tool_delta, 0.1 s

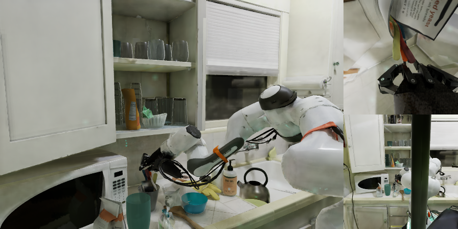R -138 371 1038, -68 62 40, -74 -53 -42, 33. Camera 523, 0 10 100, 100 1 0

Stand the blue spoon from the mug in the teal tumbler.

R500500500500500500497
